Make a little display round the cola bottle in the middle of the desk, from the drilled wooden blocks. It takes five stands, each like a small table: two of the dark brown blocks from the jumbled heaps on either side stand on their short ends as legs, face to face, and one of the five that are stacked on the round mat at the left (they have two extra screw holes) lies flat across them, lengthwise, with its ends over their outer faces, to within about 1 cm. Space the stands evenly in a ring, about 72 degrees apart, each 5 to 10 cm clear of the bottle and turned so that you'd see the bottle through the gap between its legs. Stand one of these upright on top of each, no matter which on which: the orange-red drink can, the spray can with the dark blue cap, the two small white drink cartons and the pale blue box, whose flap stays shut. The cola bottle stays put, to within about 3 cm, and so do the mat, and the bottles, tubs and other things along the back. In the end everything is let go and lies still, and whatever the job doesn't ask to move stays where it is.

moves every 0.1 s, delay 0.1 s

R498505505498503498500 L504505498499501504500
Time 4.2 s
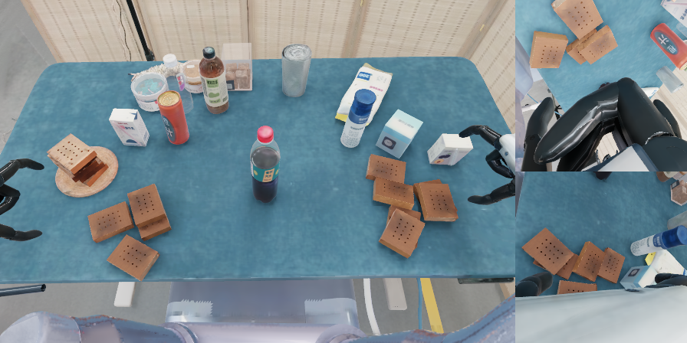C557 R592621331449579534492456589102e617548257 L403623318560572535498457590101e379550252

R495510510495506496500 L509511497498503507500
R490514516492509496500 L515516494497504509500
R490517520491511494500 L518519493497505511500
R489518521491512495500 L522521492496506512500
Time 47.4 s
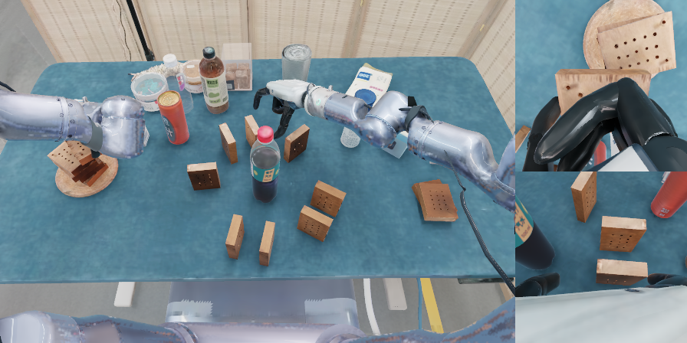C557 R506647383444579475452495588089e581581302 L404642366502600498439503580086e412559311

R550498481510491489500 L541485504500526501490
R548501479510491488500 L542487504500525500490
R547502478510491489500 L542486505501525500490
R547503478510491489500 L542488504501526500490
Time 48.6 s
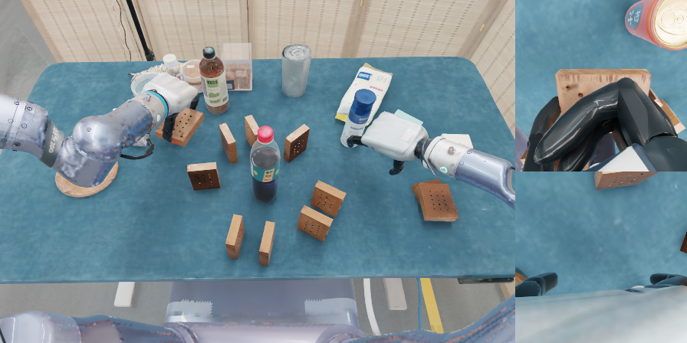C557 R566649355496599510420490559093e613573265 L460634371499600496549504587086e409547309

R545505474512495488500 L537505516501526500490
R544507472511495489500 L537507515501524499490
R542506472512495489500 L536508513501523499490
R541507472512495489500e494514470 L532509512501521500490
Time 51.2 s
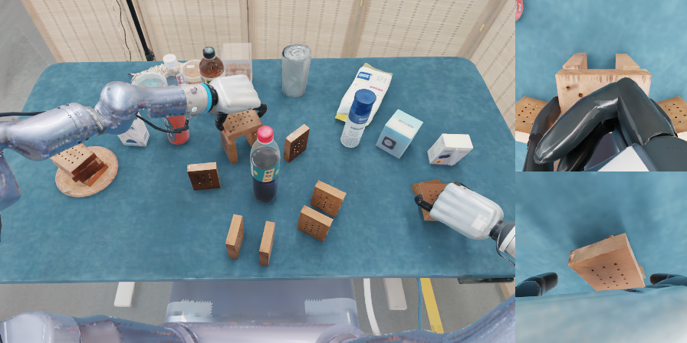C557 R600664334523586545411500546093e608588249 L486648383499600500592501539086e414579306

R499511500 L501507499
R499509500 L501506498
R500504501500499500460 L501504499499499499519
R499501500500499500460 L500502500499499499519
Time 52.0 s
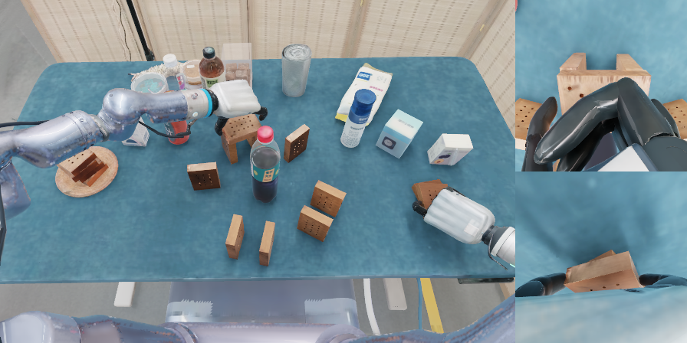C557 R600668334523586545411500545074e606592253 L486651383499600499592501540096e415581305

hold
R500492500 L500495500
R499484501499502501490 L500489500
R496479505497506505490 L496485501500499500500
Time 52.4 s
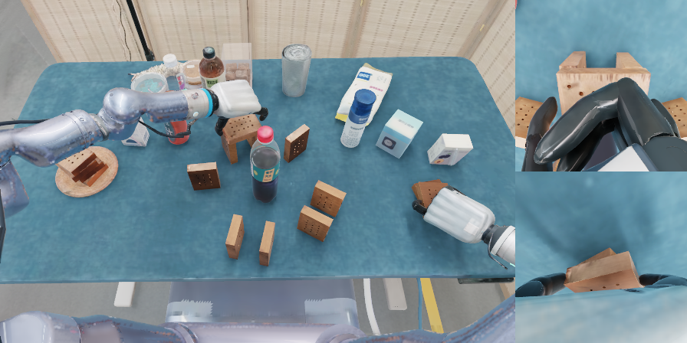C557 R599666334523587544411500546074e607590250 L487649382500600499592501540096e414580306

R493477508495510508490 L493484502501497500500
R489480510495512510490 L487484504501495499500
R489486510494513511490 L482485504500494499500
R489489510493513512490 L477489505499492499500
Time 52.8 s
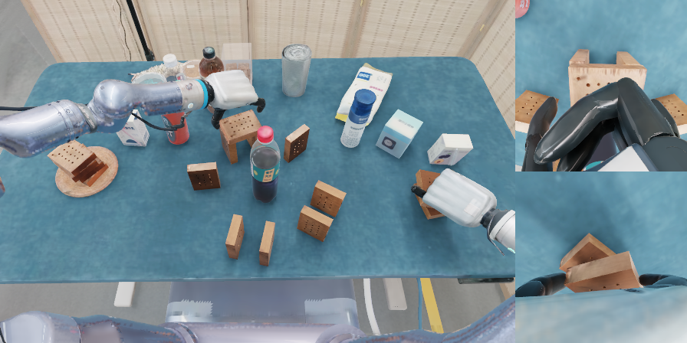C557 R594657338515593533420491560074e610583243 L483642383502600499589499545096e409573306

R489489511493513511490 L478490505500491499500
R488491511493513511490 L477492504500491498500
R487491510493513511490 L477493504500491498500
R488491510493513511490 L476494504499491498500
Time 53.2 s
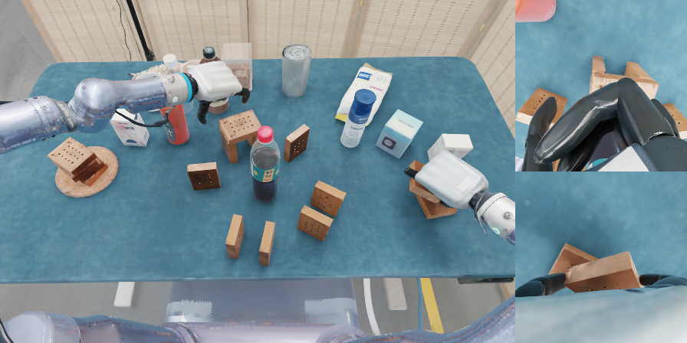C557 R589654342504598521435486575074e610582240 L475638384505600499583497556096e405568304

R488491510493513512490 L477494504499491499500
R487492510493514512490e495508496 L477494504499491499500
R485492510494514512490e494511497 L478494504500492499500
R486492510494513511490 L477494504500491498500
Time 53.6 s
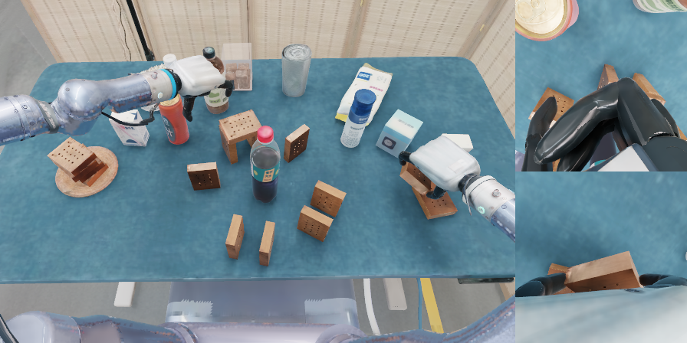C557 R583650346490599512453485587074e609584239 L467636386508600498576495565096e401563303

R485493509493513513490 L477495504499491498500
R484492510494513512490 L477494504499491499500
R483493510494513512490 L477494504499491499500
R483494510494513512490 L478495505499491498500
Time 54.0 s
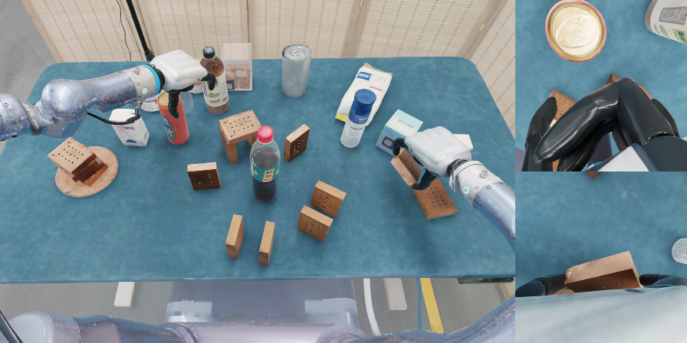C557 R578648349476597506471487595074e606590240 L460634387510599498568494573096e399560301

R483493509494513512490 L478495505499491498500
R483493509494514512490e483521512 L477496504498491499465e498486499
R484494510495514511490e483520515 L477496504499492499465
R486495510495512509490 L478496505500492499487
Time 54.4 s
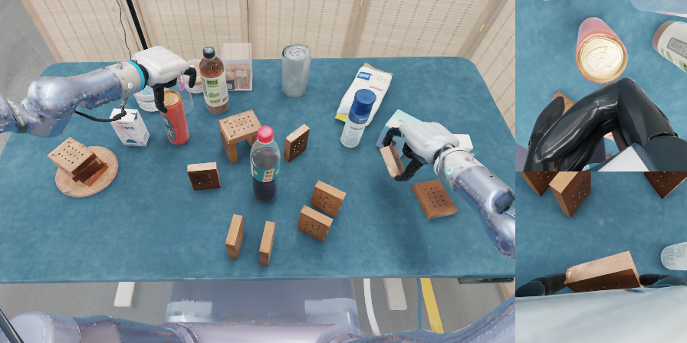C557 R570646354458591504496493600074e597601245 L450631389513599498557494582063e397555300

R484496509495513511490 L478498504498491498500
R483496509495514511490 L477498504498491498500e500488500
R482496508496514511490 L478497504499492498500
R483497508496514511490e488507520 L478499505500492500500
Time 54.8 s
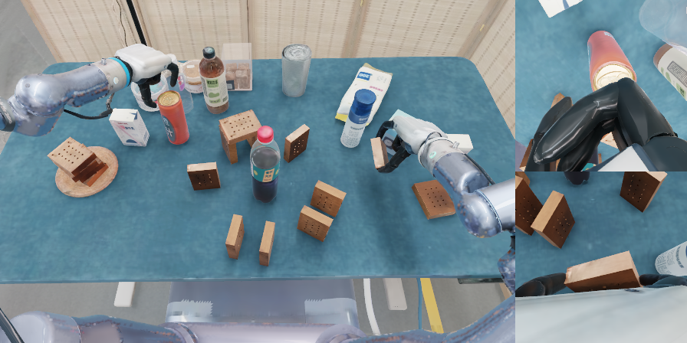C557 R564645357447584507514501599074e589608252 L443631390517598497547494588063e397552300

R483498508496514512490e494502522 L477501504499491499500
R484499508496512509490 L478502503498491499500
R483500507496513510490 L478501503498491498500
R482501507497514511490 L478502503498492498500
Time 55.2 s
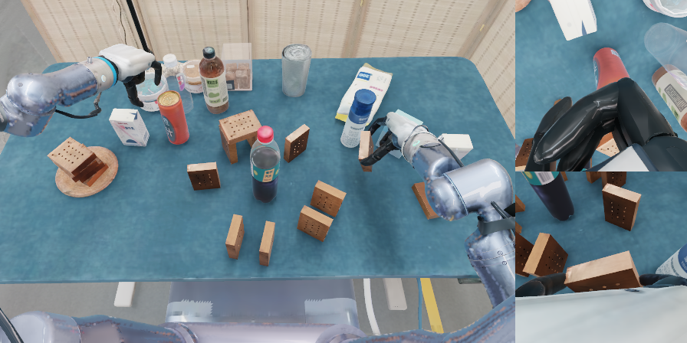C557 R557645360435575514533511594074e583611260 L434631392519598497536495593063e397550299

R482502507497515511490e491500520 L477504503498492499500
R481502506497515511490e496497522 L477507501498491499500
R483503506497513508490 L479507501498491498500
R481505505498514510490 L479508501498491498500
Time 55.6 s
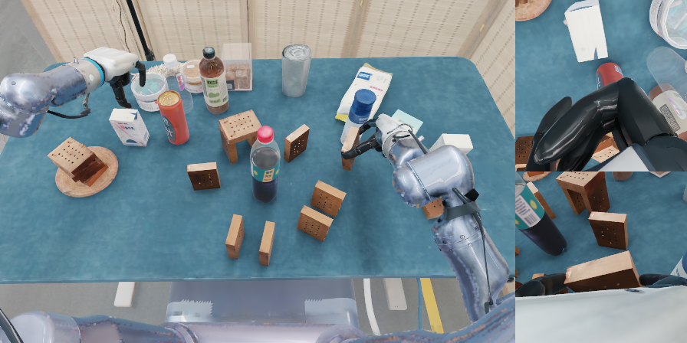C557 R548646363427562528552523582074e576612269 L425634393523597497523497597063e397550299

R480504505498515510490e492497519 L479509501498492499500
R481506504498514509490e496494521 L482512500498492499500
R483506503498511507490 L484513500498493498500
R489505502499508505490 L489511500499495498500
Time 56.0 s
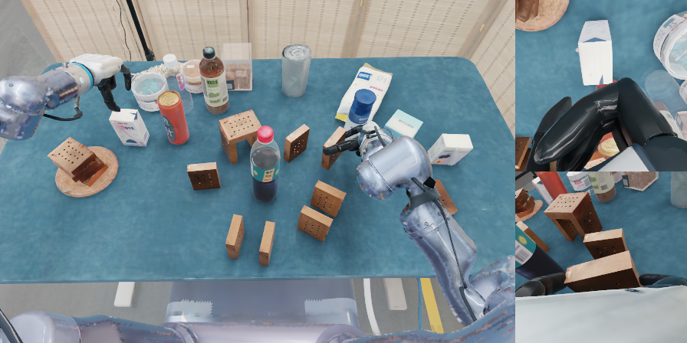C557 R540649365426552542564534569074e572611275 L417638393525597497512500599063e397551300

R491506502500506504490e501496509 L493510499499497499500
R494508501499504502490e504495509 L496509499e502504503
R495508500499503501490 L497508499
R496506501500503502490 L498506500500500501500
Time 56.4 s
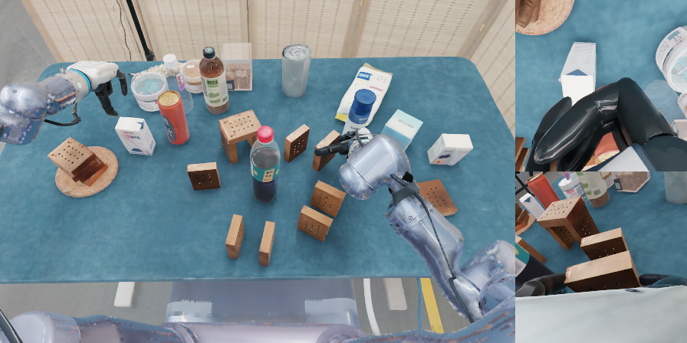C557 R537652365427549548567538564074e571610278 L415641393526597497509500600063e398553300

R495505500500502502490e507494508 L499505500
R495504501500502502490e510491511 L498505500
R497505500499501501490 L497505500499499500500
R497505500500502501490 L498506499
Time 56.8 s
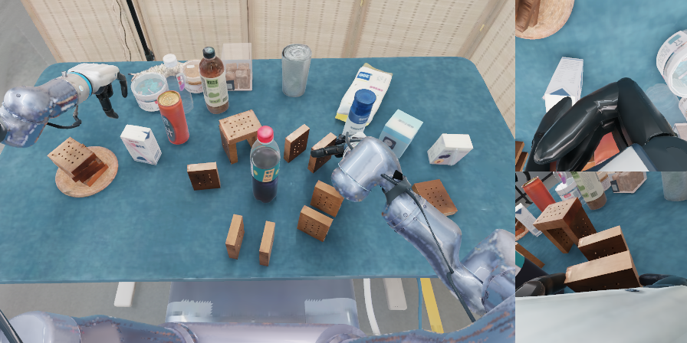C557 R536654366427547550568540562074e572608281 L414642393526597497509500600063e398554301

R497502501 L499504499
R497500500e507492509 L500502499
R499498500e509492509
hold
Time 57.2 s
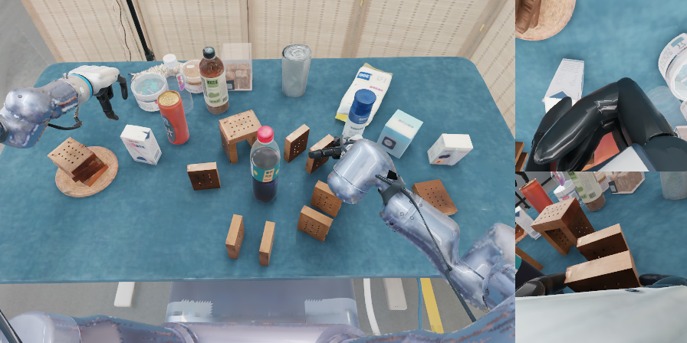C557 R535655366428547551569540561074e573607282 L414644393526596497509501600063e398555301

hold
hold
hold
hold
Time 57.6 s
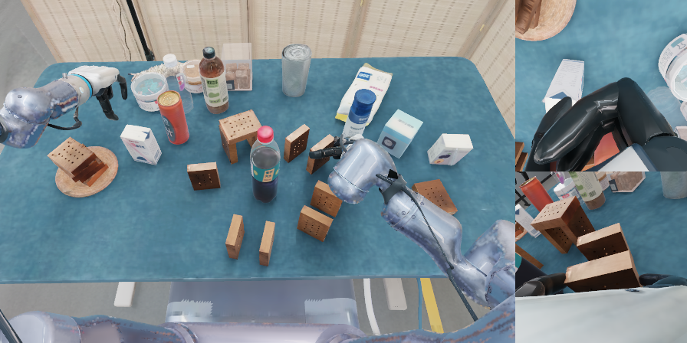C557 R535655366428547551569540561074e573607283 L414644393526596497508501600063e398555301

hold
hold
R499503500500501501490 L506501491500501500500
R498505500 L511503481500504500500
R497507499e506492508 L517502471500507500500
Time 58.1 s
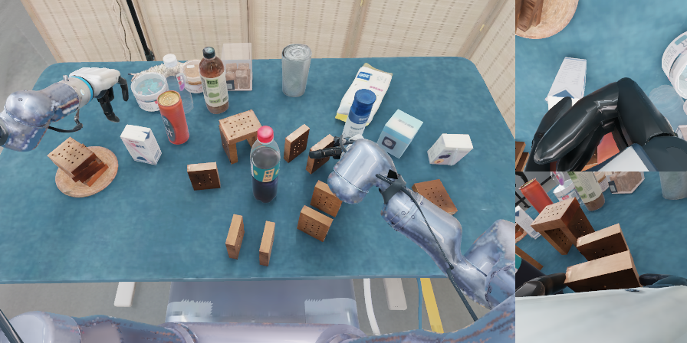C557 R535656366428546552569541560074e574606283 L417644389527596496511501599063e396555299

R498506500e509489511 L517499466500507500500
R500506500 L515507475500506501500
R500505500 L510516487501504501500
R500504500e505492508 L508519494
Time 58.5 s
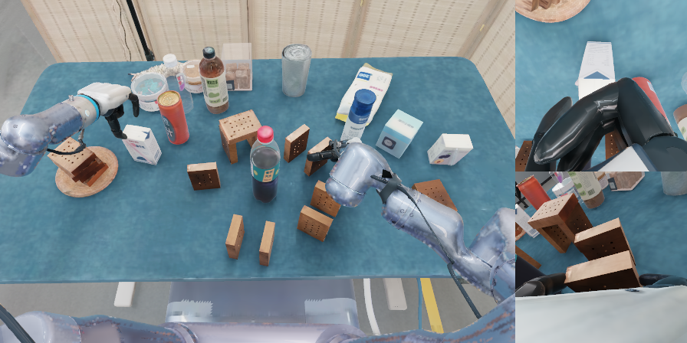C557 R534658366428546552569541560074e575604286 L423646380526596494519501598063e393556295

R500504500e507489511 L505519497
R500504500 L501513500
R500504499 L501510500
R500502500499500500530 L501505500500501500460
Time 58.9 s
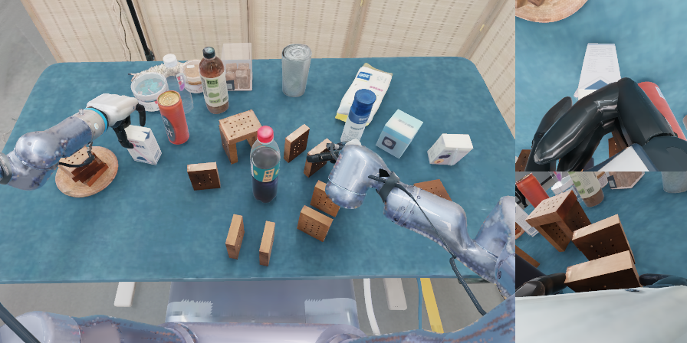C557 R534659366428546552569541560074e577601288 L424653379525597494520501598063e393562294

R500501500499500500530e502496504 L501502500500501500460
R500501500500500500520e502496504 L501500500500500500466
R501501500500500499506 L501500500500500500471
R501501500 L501500500500500500471
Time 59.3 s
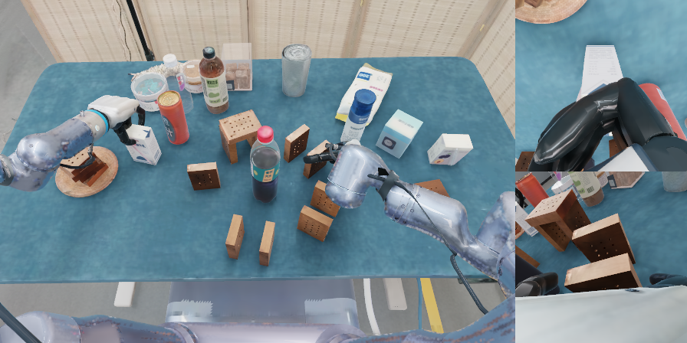C557 R534659366428546551569541560093e577601289 L424654378526596494521501598033e393563294

L501500500500500500471
hold
R502490498 L502488500
R505479497500501499500 L504475499500499500490
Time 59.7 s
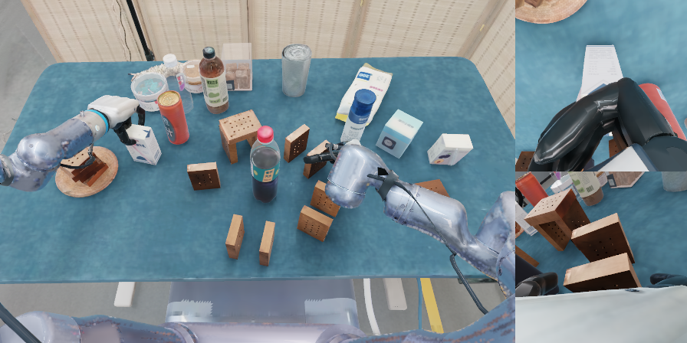C557 R534659365428546551569541560093e577600289 L424653378526596493521501598033e393562294

R520478491501504495500 L510463500501495500490
R533484483501507491500e512490503 L515458498502491501490
R545495476502509488500e515494496 L529461497501489500490
R548502474502508487500 L535465497501487500490e535471529
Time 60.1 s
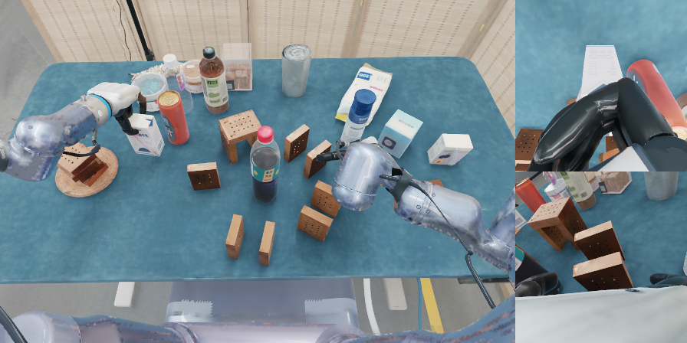C557 R543651360435551557576534556093e581598289 L431640376526596496513501599033e397550299

R549507473503508488500 L545470499500486500490e547479533
R550508475504508489500 L551471502500486501490
R550509475503507490495 L557474504501486500490
R551508476503506491495 L559476506501486500490
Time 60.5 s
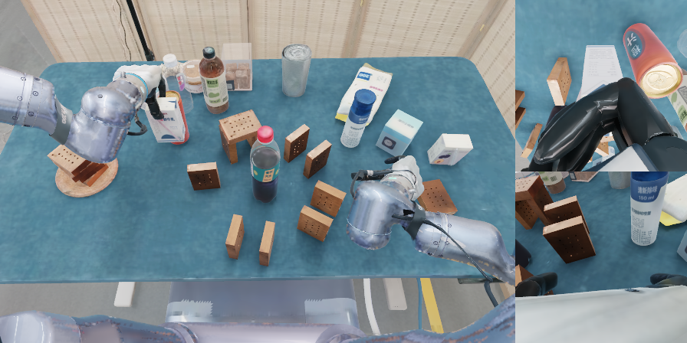C557 R565655349453558567587517546093e588599281 L452627377526596502489501599033e419542312

R552507477503506492500 L558480508500486500490
R551507478502506492500 L559482508500487499490
R551505480501506493500 L553487506500489499490
R552504481501506494500 L547491506500490500490
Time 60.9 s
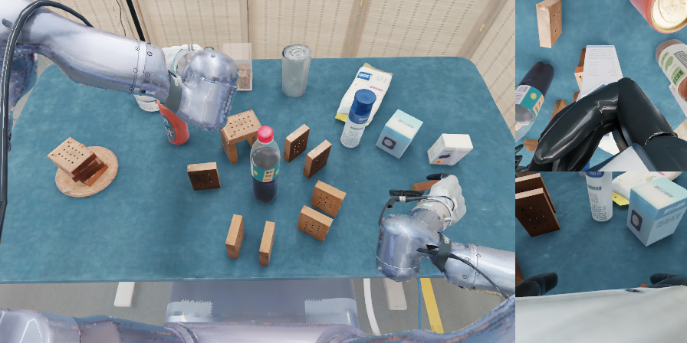C557 R584657341464559572591507540093e595598272 L471620381525597507472500596033e442543318

R546506485500505495500 L536497505500491500490
R539509488499504496500 L531501503500494499490
R524513494499503497500 L519509501499496500490
R515516496 L513514501
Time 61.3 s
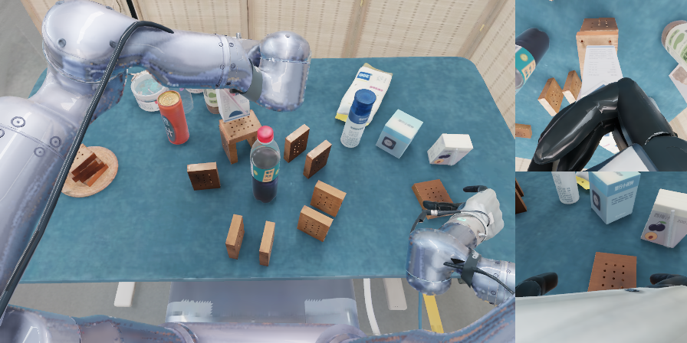C557 R603661335475562575595500532093e601595266 L486619383524597510461501592033e461548316

R503511499 L506510500
R501504499 L502502501
L499498502
L500498502
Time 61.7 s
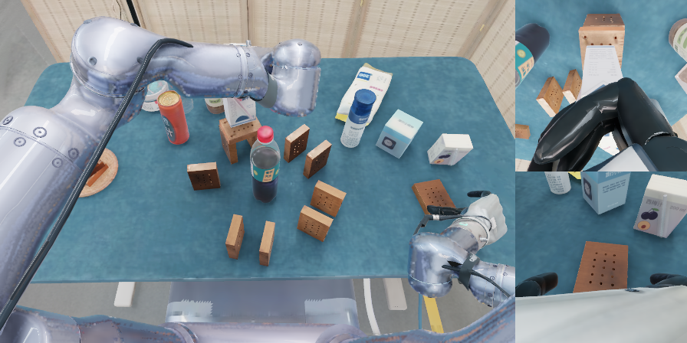C557 R604664335474562574595500532093e600596265 L487622383524597509461501592033e465551315

L500498502
L500498502
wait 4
R499510500 L500505499
R498519501 L500510498
R496520501 L500512498
R497516502 L499511499
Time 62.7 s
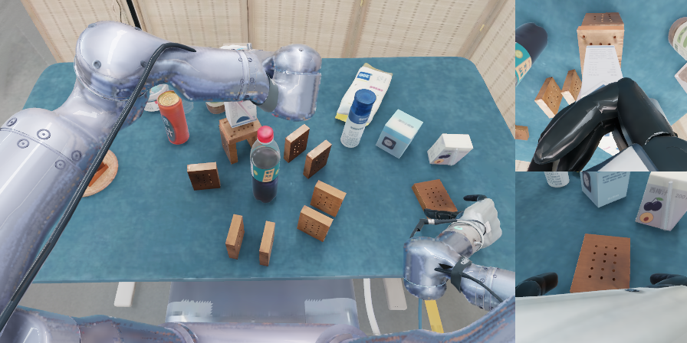C557 R603669335475562574595500532093e599598265 L488624383524597509461501592033e465552315

R499512501 L498508500
R499509500 L498507499
R500505501501500500460 L499504499500499500539
R499502501501500500460 L499503500500499500539
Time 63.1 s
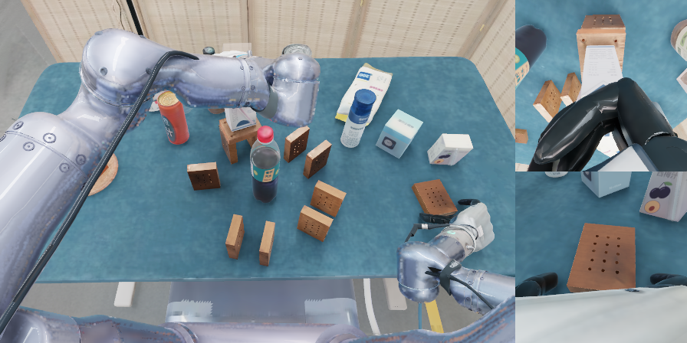C557 R603673335475562575595500532080e596600265 L488626383524597509461501592034e465554315

R500500500500500500460 L500501500500499499527
R500500500500500500460 L500502498500500499506
R500500500500500500460 L500503498
R500500500500500500460 L498502498
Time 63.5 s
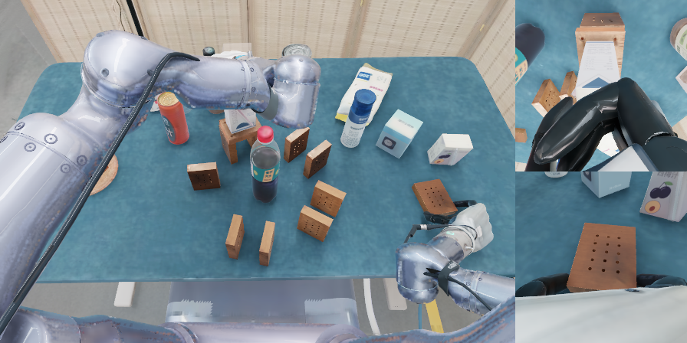C557 R603674335475561575595500532066e596600265 L488627383525596510461500592062e465554315

L499501499
R498487499501498498490 L499496499
R495475497502495495490 L499490499
R495470495504492491490 L496485498499501500500
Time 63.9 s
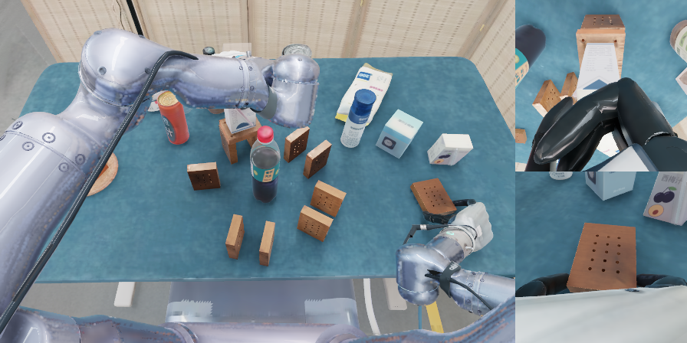C557 R601669335473561575593497536066e597600264 L487625383524596510460500592062e464552315

R492473493505489488490 L495484497
R489477492506488487490 L490485496500502501500
R488480492506487487490 L487487494500503501500
R487482492506487487490 L483489494500503501500
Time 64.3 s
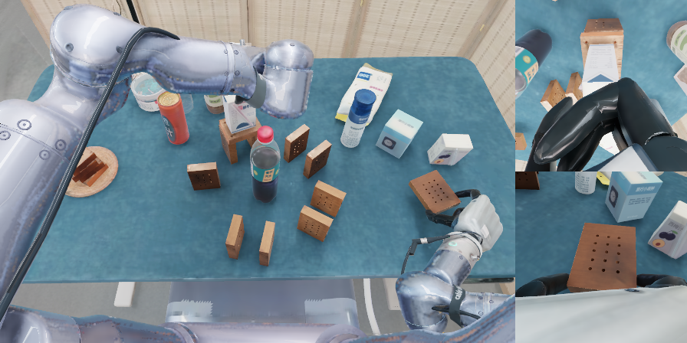C557 R597661332471560575585481548066e598599263 L485620381524597508463501593062e460548316

R486483492507488486490 L481491495500503501500
R485483492507488486490 L479494495499504502500
R483484492506488487490 L476496495499505502500
R482483492507488487490e497506484 L474498495500505501500
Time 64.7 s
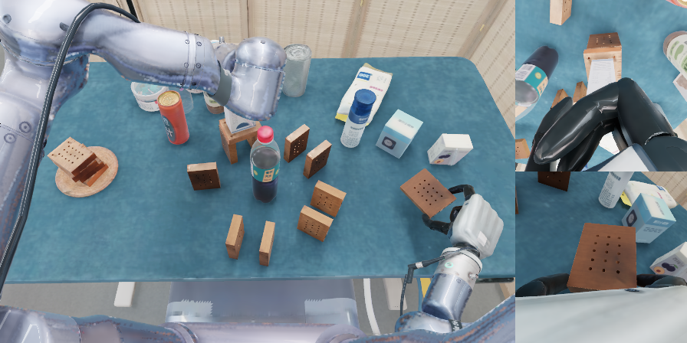C557 R591654329469559574570461560066e597600261 L477617378522597506469502595062e450543318

R480484491507488487490e497506480 L473500496500504501500
R479484491506488487490 L472502497500505502500
R478484492507488486490 L473504497500505502500
R477484492507488486490e496504487 L473505497500504502500
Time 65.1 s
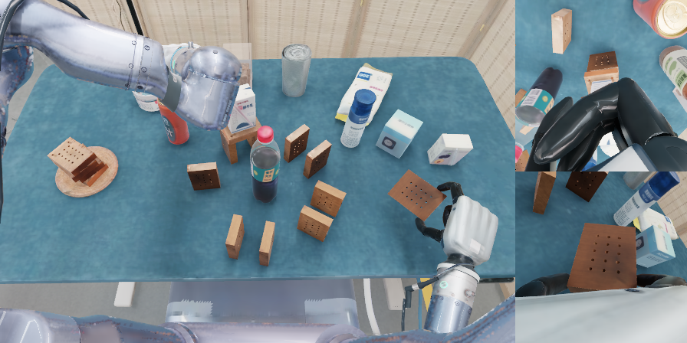C557 R583648326468559574549443566066e596602256 L466618376520598504476501597062e438540317

R475484493506488487490e498503484 L473505497500504501500
R474485494506489487490 L473505497500505501500e470500494
R472486495506488487490 L473506498499505502500
R469485496506488487490 L474507497499504502500
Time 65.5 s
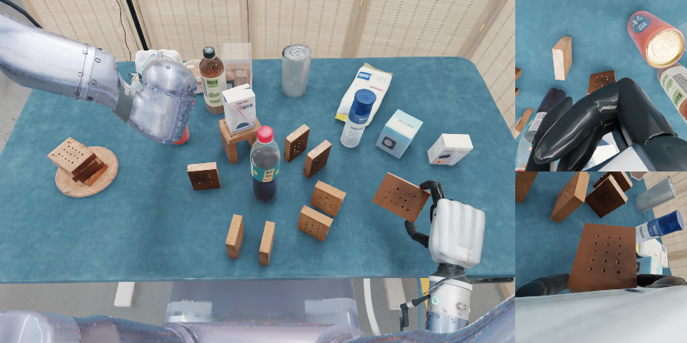C557 R572641323467560573521429567066e595603252 L454620375517599501483502599062e426539315

R468485497506488486490e500500491 L474506497500504501500
R466486499505488487490e502499489 L474507496500505501500
R468488499504489486490 L473507497500505502500
R480492500503493492490 L484504498
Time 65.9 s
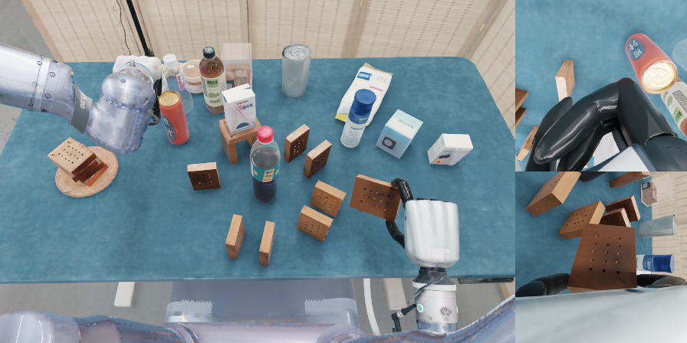C557 R558636322468562572495423564066e595603251 L443623374515599500490502599062e417538311

R478493501503493492490 L485504497500502501536
R472491502503491488490e503497502 L482505496500504501536
R476492501502492493490e504497499 L483505496500502501517
R479494502502493492490 L485504498500503500505
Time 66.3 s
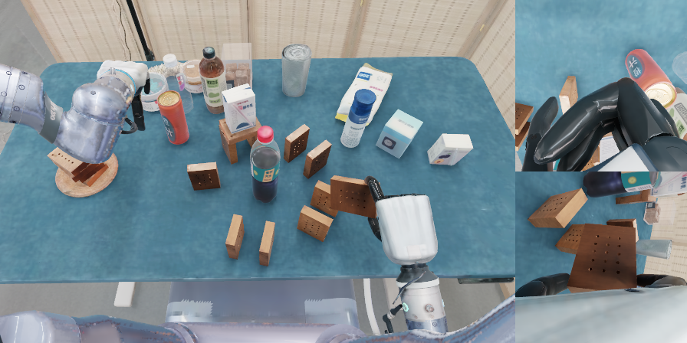C557 R549634322468563570479423560066e596603254 L436625373513599500493501600095e410538308

R472494504503491488490 L483506497500505501500
R476495503502492492490 L482505496
R476496503502493491490 L484505496499503501500
R470496505502492487490 L482506496500504501500
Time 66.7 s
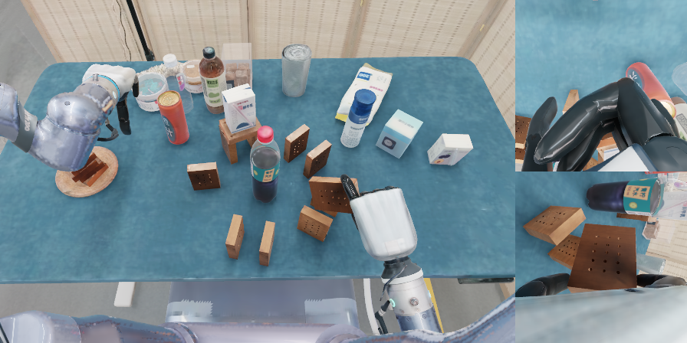C557 R539632324472566569461426555066e596602258 L431627372511599499498501600096e405538304

R475496503501493492490 L483506496
R476498504501493492490 L485506496499503500500
R470500506502491487490 L483507497500505501500
R476500505501493491490 L482505497
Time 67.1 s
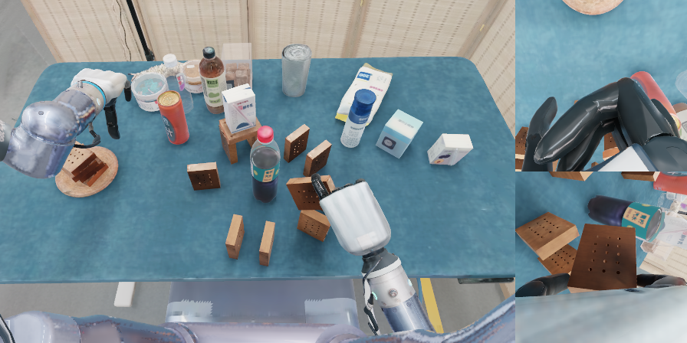C557 R529632325474569568446431549066e597601263 L424629371510599499502501600096e401538301

R478501506501493491490 L484506496500502501500
R472503507502492487490 L482506497500504501500
R477501505501494491490 L483506496
R477503505500494492490 L484506496500503501500
